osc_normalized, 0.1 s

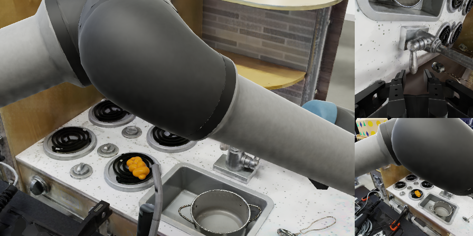R 781 -252 89, 29 76 -58, -20 64 74, 31. Camera 13 -504 693, 68 47 -56, 57 -82 0

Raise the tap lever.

[0.002, -0.003, 0.002, 0.000, 0.000, 0.000, 0.26]
